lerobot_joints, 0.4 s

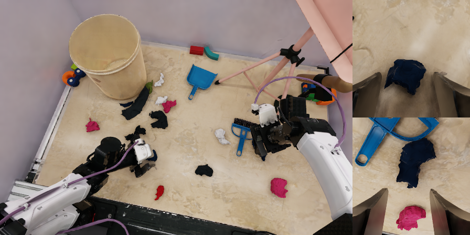R joints 4 104 75 -53 -4 -26, 329 -279 66, 14 8 -99, 49 -87 0, 57. L joints -21 75 12 24 29 22, 228 131 20, 44 -72 -53, -85 -53 2, 72. Camera 147 10 755, 32 6 -94, 19 -98 0
{"right_j1.pos": 4.0, "right_j2.pos": 103.9, "right_j3.pos": 75.1, "right_j4.pos": -53.1, "right_j5.pos": -4.4, "right_j6.pos": -25.5, "right_grip.pos": 63, "left_j1.pos": -21.4, "left_j2.pos": 75.1, "left_j3.pos": 12.5, "left_j4.pos": 23.5, "left_j5.pos": 29.5, "left_j6.pos": 22.4, "left_grip.pos": 80}

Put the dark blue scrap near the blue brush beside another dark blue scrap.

{"right_j1.pos": 4.0, "right_j2.pos": 103.9, "right_j3.pos": 75.1, "right_j4.pos": -53.1, "right_j5.pos": -4.4, "right_j6.pos": -25.5, "right_grip.pos": 62, "left_j1.pos": -21.2, "left_j2.pos": 74.7, "left_j3.pos": 12.7, "left_j4.pos": 23.7, "left_j5.pos": 29.9, "left_j6.pos": 22.4, "left_grip.pos": 81}
